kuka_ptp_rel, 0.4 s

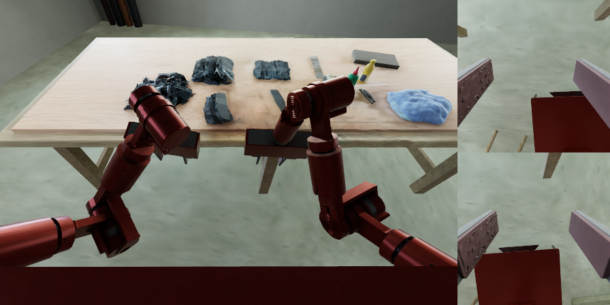R joints 149 -111 -104 -83 -9 128 23, 482 -130 118, 31 -2 -95, -8 -100 0, 63. L joints -125 -115 141 -101 8 135 -43, 482 164 133, 32 11 -94, -8 -99 -14, 70. Torso joints 588. Base. Head 0 52. Camera 113 -2 616, 63 0 -78, 0 -100 0

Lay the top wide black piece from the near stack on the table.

R: GRIP(62.2)
L: GRIP(69.5)
SET_base({forward 17.1, left -11.2, turn_left 0.44})
